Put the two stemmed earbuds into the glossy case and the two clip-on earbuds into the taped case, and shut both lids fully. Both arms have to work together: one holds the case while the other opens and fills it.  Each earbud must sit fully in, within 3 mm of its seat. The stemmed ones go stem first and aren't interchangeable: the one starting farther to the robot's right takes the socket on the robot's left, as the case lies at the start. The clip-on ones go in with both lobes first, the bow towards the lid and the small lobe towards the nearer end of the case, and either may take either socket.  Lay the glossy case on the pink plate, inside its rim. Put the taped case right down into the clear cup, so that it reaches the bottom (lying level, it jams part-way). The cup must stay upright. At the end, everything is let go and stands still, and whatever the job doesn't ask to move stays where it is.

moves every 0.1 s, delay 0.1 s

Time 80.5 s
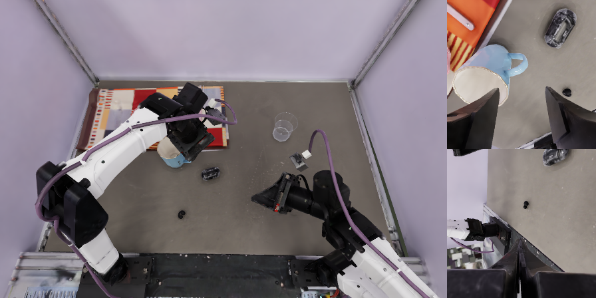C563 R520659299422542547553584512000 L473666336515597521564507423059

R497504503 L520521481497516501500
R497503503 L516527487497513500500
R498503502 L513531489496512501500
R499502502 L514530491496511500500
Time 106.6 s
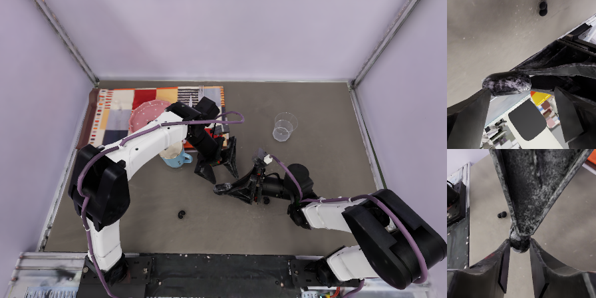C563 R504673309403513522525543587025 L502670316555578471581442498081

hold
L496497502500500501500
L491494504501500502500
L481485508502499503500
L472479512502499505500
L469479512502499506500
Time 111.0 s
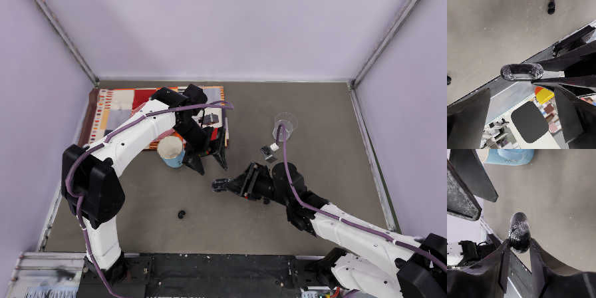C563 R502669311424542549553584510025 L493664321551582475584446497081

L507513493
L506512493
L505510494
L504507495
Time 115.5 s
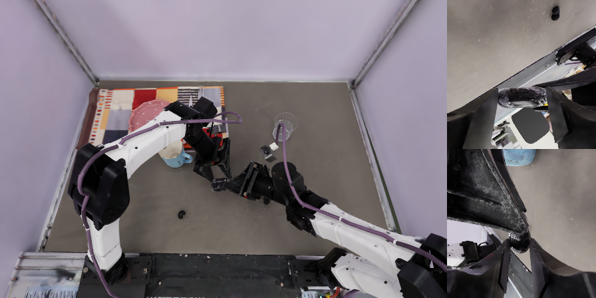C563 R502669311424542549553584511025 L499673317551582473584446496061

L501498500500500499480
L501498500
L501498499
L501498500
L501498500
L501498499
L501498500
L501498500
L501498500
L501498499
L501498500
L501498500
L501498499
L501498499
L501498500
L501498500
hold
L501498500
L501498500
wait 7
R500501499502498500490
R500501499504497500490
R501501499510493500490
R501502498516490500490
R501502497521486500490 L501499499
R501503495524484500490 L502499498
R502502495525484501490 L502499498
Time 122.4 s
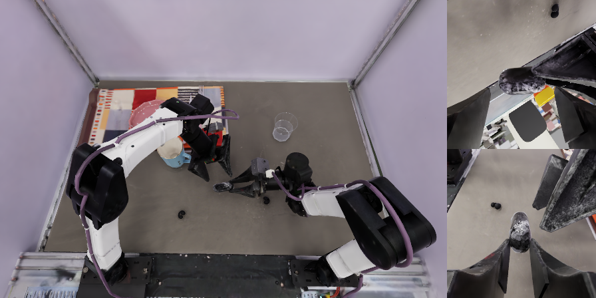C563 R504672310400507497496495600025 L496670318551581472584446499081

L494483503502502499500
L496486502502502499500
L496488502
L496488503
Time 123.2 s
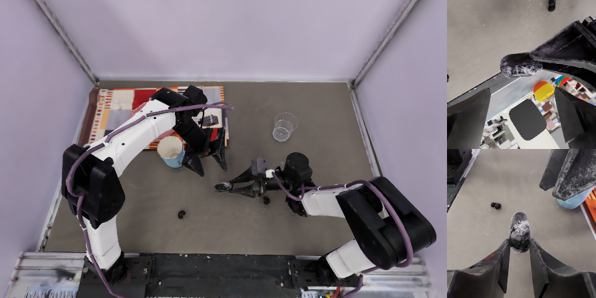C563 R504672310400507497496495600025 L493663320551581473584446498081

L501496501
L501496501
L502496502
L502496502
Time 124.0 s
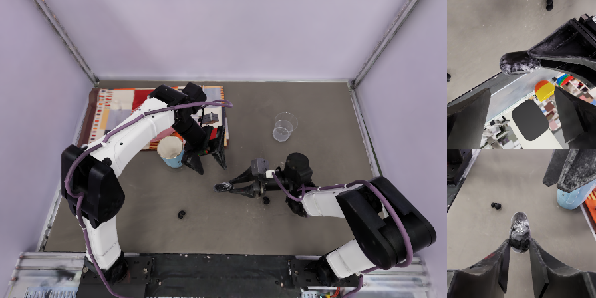C563 R504672310400507497496495600025 L493662320552581473584446496081

hold
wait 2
R500500500497501500490
R500500500495503500490
R499499501489507500490
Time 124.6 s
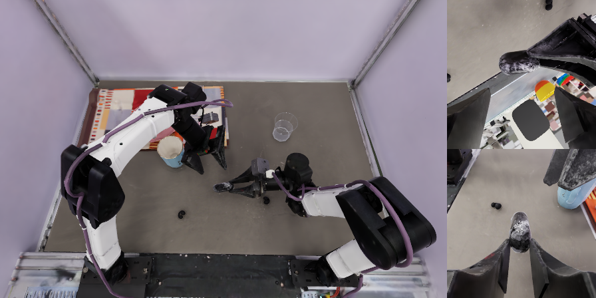C563 R504672310400507497496495600025 L493662320552581473584445496081

R499498501484510500490
R498496503480513501490
R497494503478515501490
R495491502477515501490
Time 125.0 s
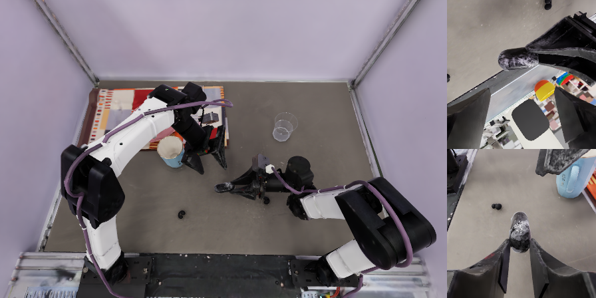C563 R505673310400508505506512599025 L493661320552581473583445496081

R495489503477516502490
R496489503476517502490
R497494503474517501490
R497496502473517500490
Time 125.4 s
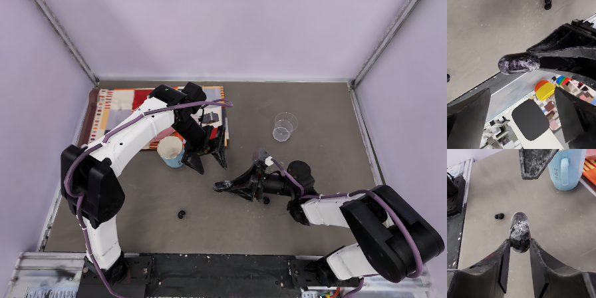C563 R504671311402508516518530594025 L493661320552581473583445496081

R497497502473517500490
R498499502472517499490
R499501501472517499490
R499502502472517499490
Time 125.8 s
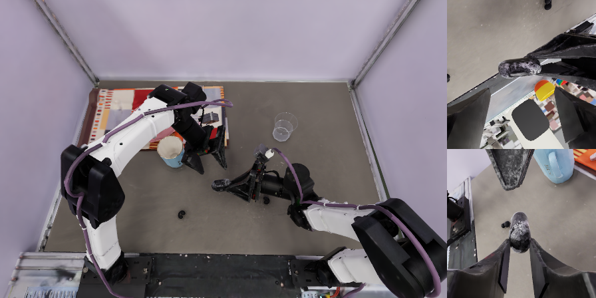C563 R503669311406513530533553578025 L493661320552581473583445496081

R499501502472517499490
R499500502472517499490 L501504499
R498498502473517500490 L503506498
R497496504477515500490 L505509497
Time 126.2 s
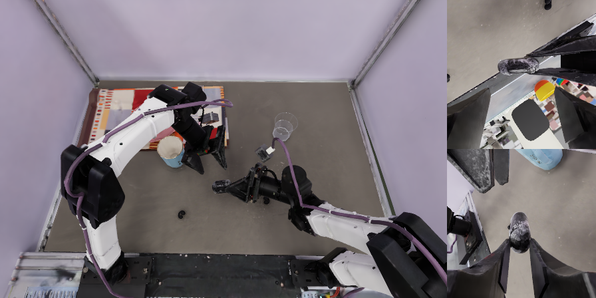C563 R503671310411523540544570556025 L493661320552581473583445496081

R496493506481513500490 L506511496
R496491507485511501490 L507514495
R496488507488510501490 L507514495
R495488506493507501490 L507513495
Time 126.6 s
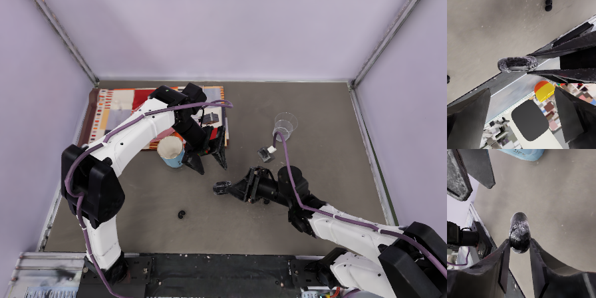C563 R504672310417533545550579535025 L493663320552581473583445497081

R494486506490508501490 L507512495
R494485506487510502490 L507513495
R494484505487510502490 L506512495
R494485505490509502490 L505510495
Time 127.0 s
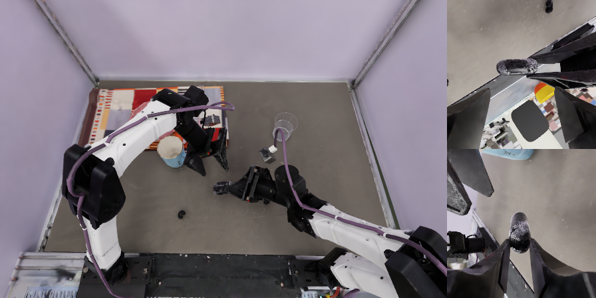C563 R503672310421539547553582520025 L494664320552581473583445497081

R495487504494506502490 L504508496
R495488504497503501490 L504507496
R495486505 L503506496
R494484505 L502503498
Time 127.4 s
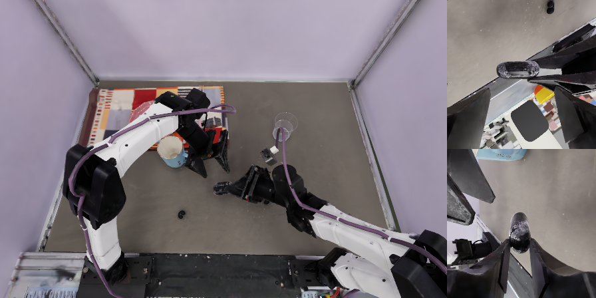C563 R504673310424544548554584509025 L495666319552581473584445497081

R493483506503500502490
R494484505504500503490
R496490502503500502490
R499496500
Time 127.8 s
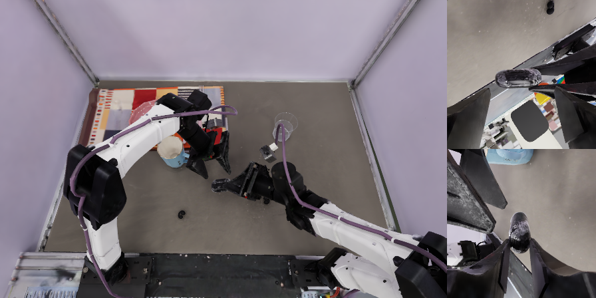C563 R502670311424542549553584510025 L496667319552581473583445497081

hold
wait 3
L500501499
L501503499
L503506497
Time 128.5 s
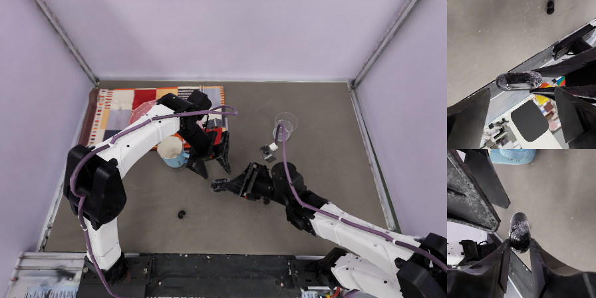C563 R502669311423542549552584511025 L496667318552581473584445497081

L506508497
L507508498
L508506499
L507506500
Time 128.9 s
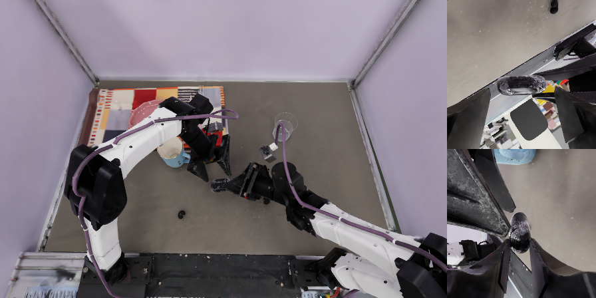C563 R502669311423542549552584511025 L496669317551581472584446497081

L507507500
L506506499
L506505500
L505505500
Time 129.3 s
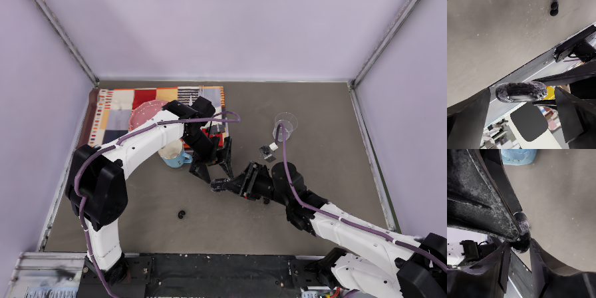C563 R502669311423541549552585511025 L498671316552581472584446497081

L504503501
L503502502
L503500502
L502500502
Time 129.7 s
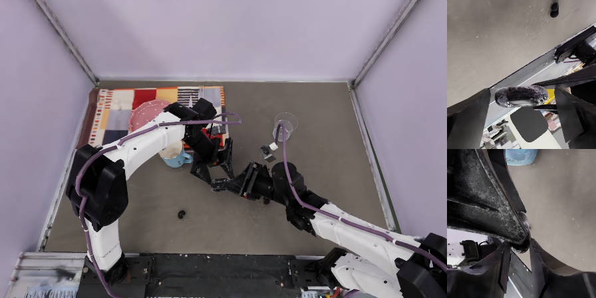C563 R502668311423541549552585511025 L498672316552581472584445497081

L502500502
L502500501
L502500501
hold
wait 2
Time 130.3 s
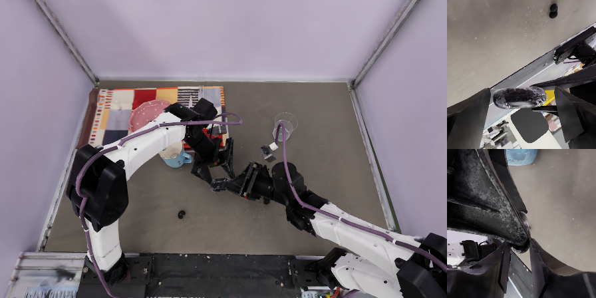C563 R502668311423541549552585511025 L499672316552581472584445497081

hold
L500500502
L500499504
L500499503
L500499503
L500499503
L500499503
L500499503
L500499502
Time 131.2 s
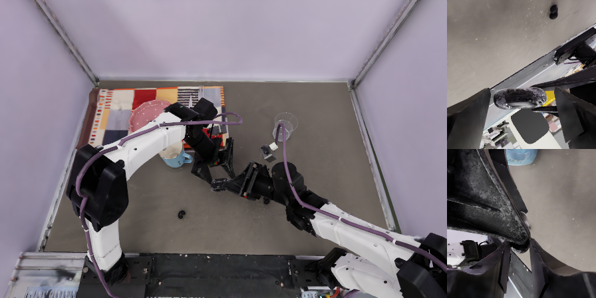C563 R502668311423541549552585511025 L499672316552581473584445497081

hold
hold
hold
hold
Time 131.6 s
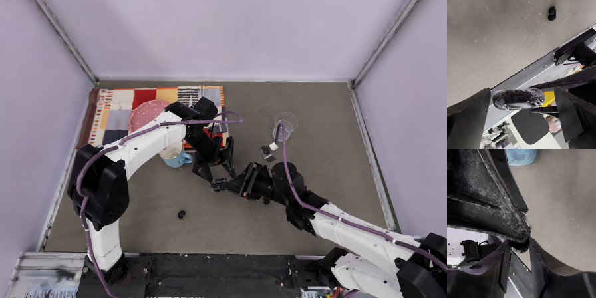C563 R502668311423541549552585511025 L500672317552581473584445496081

L499500499499500500460
L500500500499500500460
L500500500499500500470
L502497498498499498481
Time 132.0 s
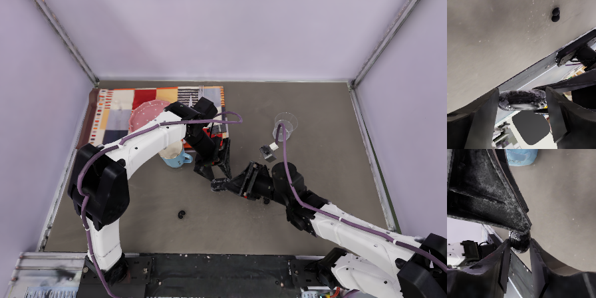C563 R502668311423541549552585511025 L499673317551582474584447496059

L502497498499500498482
L502497498499500498482
L502497498
L502497498
L502497498
L502497498
L502497498
L502498498
L502498498
L502498498
L501498498
L501498498
L501498498
L501498498
L501498498
R501502500 L501498498499500499483
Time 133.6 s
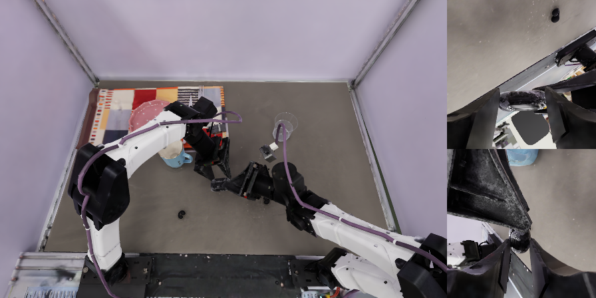C563 R502668311423540549552585512025 L498673318552582474584446497050

R501503501 L503499496
R501503502 L501501496500500502540
R501501503 L498503497501500504540
R502501505 L495505499501500505532
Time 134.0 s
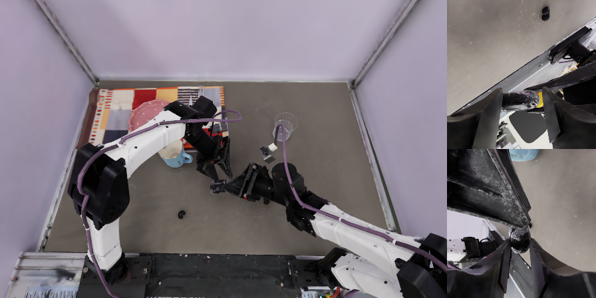C563 R502668310422541547551585512025 L501671317556578472581442498065

R501500504 L492505502502499505505
R501500504 L491505503502499505500
R500499502 L492505503502499505500
R500499502 L493504503502499504500
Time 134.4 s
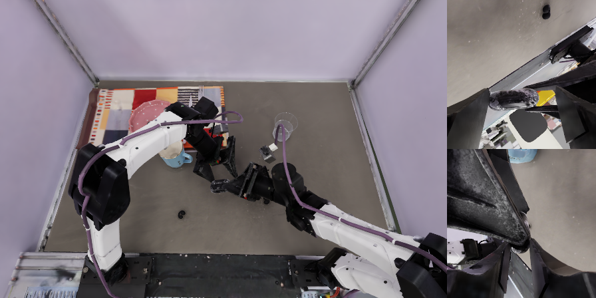C563 R502669310423541549552585511025 L501671317554579472582443498083

R499498499 L496502504502499502500
R498497497 L498501505
R497497497 L500500505
R498497498 L499496505
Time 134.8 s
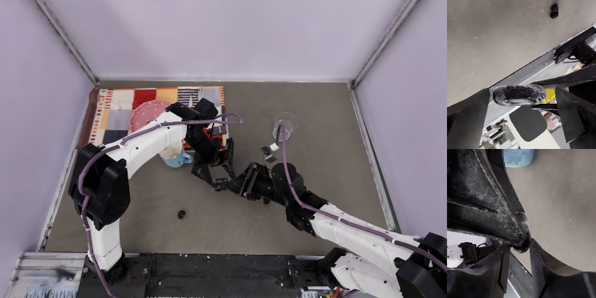C563 R502669311424542550553584510025 L499673316551581471584446498083

R498498498 L497493505
R498498498 L495489505
R498498498 L494486507
R499498499 L495487507
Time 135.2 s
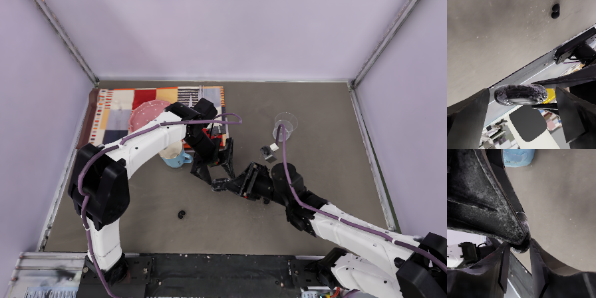C563 R502669311424542550553584511025 L498672316551581471585447499083

R499498499 L498488507503501498500
R499498499 L500490506504502497500
L501491506504502497500
L502491506504502497500
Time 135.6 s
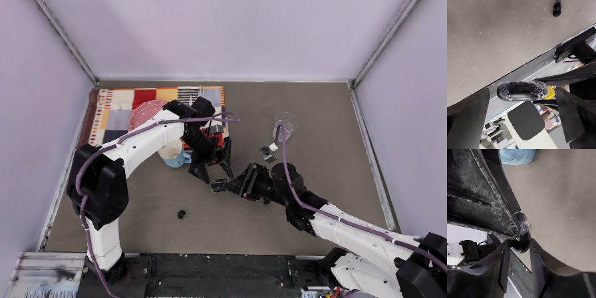C563 R502669311423541549552584511025 L497671316550581471585447500083

L502492506504501497500
L502492506503501497500
L501495504
L501497503
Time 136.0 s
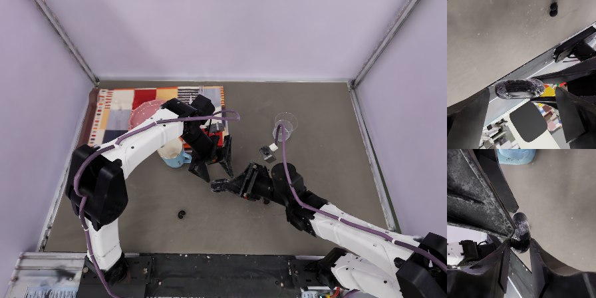C563 R502669311423541549552584511025 L497670317551581473584446498083

hold
hold
hold
hold
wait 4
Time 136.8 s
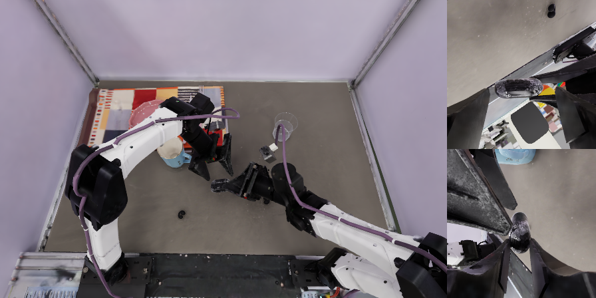C563 R502669311423541549552584511025 L497669318552581473584445497083

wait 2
L501503499
L501504498
L503506497
L504509495
L505511494
L504510495
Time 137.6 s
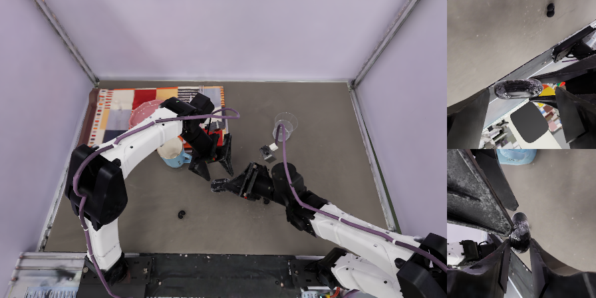C563 R502669311423541549552585511025 L498669318553581473583445497083

L505509496
L506508496
L505508496
L504507496
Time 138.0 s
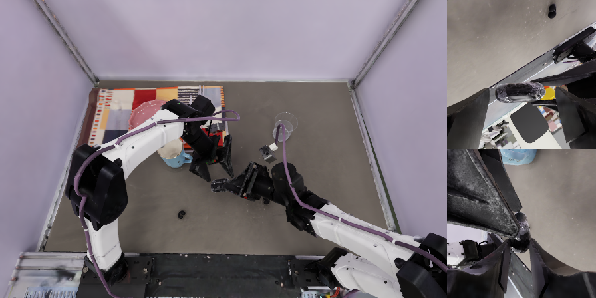C563 R502669311423541549552585511025 L498671317552581473583445497083

L503506497
L503505497
L503505497
L503504497
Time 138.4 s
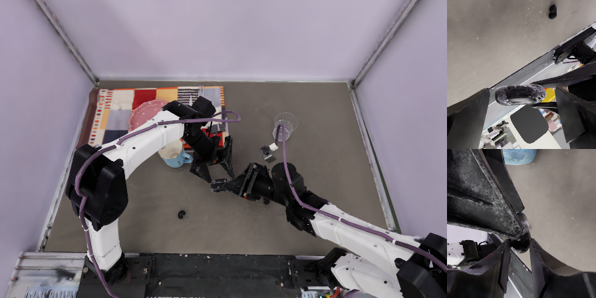C563 R502669311423541549552585511025 L498671317552581473583445497083

L502502499
hold
hold
hold
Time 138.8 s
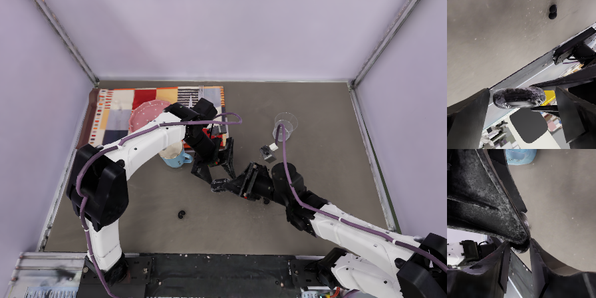C563 R502669311423541549552585511025 L499672316552581473583445498083

L499501500500500501460
L499501500500500501460
L499501500500500501468
L501498499500500499479
